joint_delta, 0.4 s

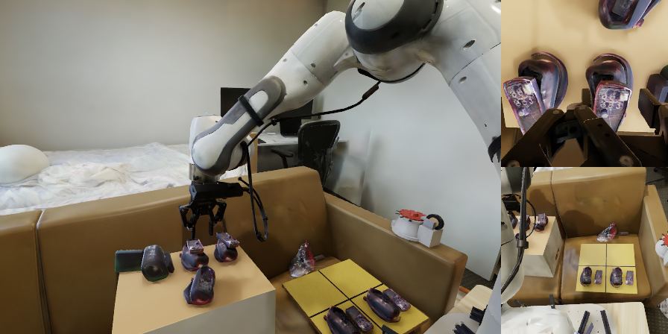R joints -3 40 26 -102 -17 139 34, 621 243 385, 1 10 -99, 6 99 10, 48. Camera 1 467 776, 81 -52 -28, -54 -84 0

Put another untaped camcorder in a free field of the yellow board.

R527522488549484464509499
